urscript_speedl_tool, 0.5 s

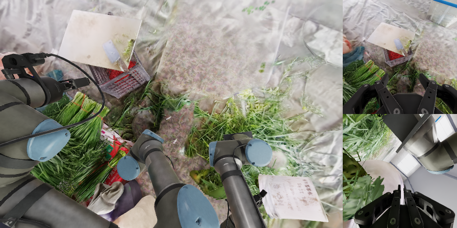R 371 764 -317, 61 -14 78, -62 -70 36, 9. L -412 434 174, -9 87 48, 99 1 16, 88. Camera 1049, -13 99 12, 99 13 0

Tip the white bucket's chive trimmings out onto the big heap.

speedl(in_tool([0.024, 0.000, -0.012, -0.02, -0.07, -0.15]), a=5) # right
rq_move(255) # right
speedl(in_tool([0.000, 0.000, 0.000, 0.00, 0.00, 0.00]), a=5) # left
rq_move(0) # left
